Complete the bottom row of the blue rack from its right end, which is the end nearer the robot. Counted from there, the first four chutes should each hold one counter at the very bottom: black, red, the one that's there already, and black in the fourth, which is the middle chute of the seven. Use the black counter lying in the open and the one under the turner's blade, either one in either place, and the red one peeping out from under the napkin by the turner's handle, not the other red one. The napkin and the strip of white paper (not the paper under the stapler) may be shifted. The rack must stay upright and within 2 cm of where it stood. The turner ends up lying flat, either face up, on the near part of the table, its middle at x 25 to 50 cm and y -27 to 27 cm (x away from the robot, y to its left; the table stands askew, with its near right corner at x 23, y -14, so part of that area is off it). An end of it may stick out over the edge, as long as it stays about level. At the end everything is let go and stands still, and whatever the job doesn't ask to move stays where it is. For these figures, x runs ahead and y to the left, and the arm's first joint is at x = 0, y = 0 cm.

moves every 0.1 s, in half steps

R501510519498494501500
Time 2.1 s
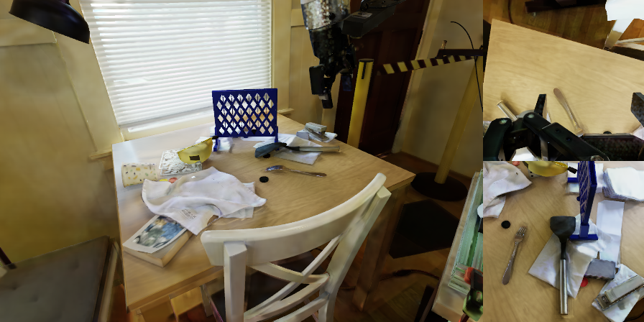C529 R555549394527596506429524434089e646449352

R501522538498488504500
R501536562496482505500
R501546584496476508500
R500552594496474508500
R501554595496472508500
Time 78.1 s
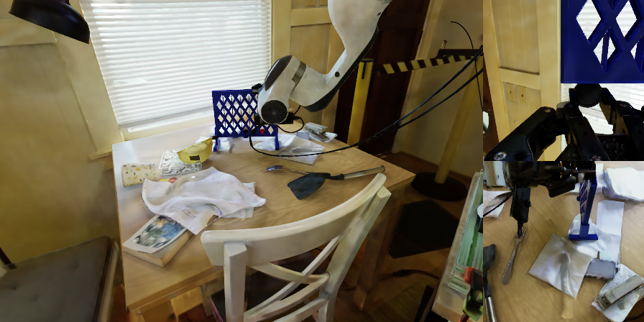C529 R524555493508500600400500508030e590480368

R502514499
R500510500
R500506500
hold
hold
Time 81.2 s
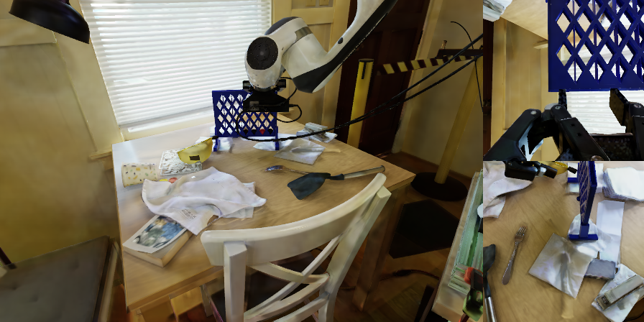C529 R517557472508546588400499510050e603467368

R503514455467496501500
R503510457469496501500
R502508460472494502500
R502506463474494501500
R502506463474494501500
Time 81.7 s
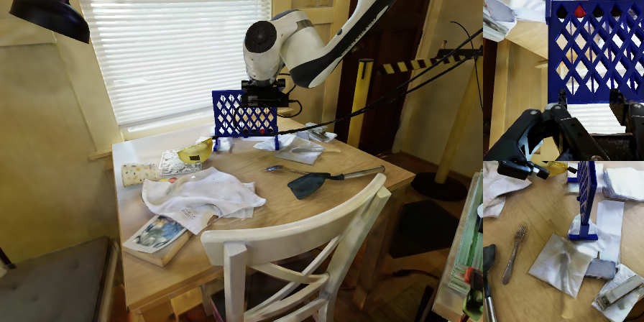C529 R516559468508557582400499510050e605465369

R503506464476496499500
R503502469481496501500
R505500475486496500500
R506500479488496501500
R505500482488496501500
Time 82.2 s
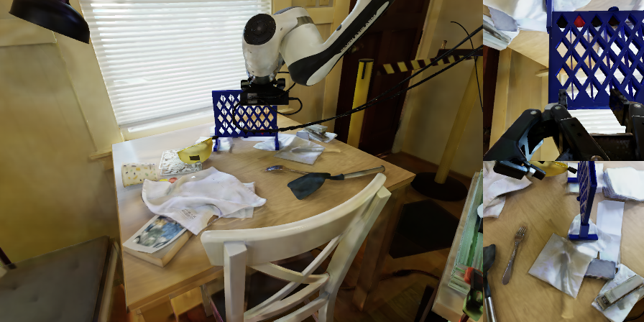C529 R516560466508561579401500510050e606465369

R505500482490496499500
R505500482490494499500
R506498484491496501500
R507500488493496500500
R507500493
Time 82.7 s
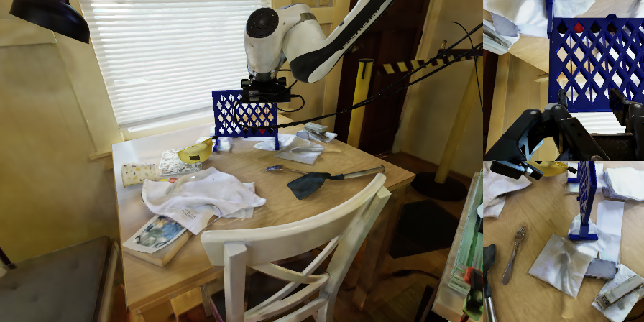C529 R516559464506564577400500508050e608464369

R504502495
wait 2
R497502502
R498500504
R498500504
R498500504
R498500504
R497500502
R497500502
R497500502
R497500502
R497500502
R497500502
R497500502
R497500502
R497502502
R498502504
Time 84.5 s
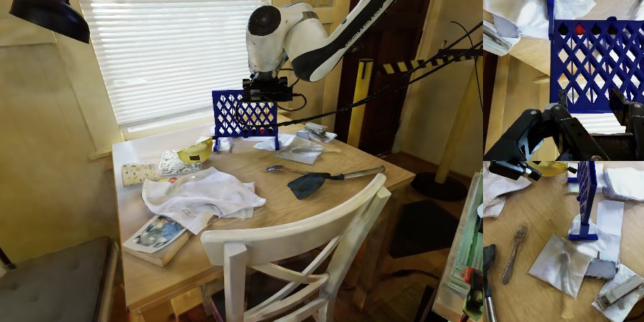C529 R517559464506565576400500507050e609463369

hold
hold
hold
hold
hold
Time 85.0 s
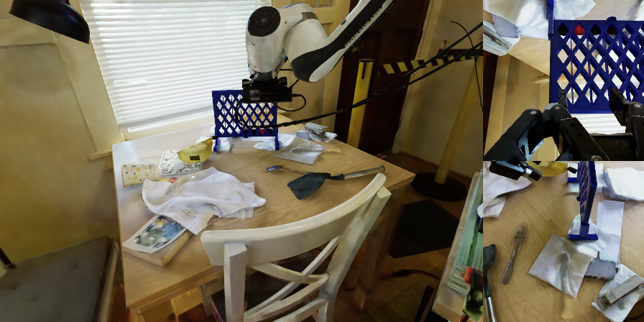C529 R516559464506565576400500507050e608463369

done
